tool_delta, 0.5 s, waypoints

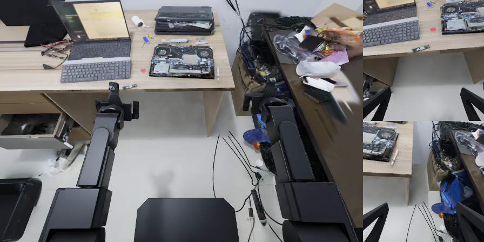R 304 497 397, 10 51 85, 99 -15 -3, 99. L -237 522 381, -9 55 83, 99 14 2, 99. Base. Camera 655, 0 87 50, 100 0 0

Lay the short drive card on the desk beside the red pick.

R500500500 L500500500500500500501 B523490499
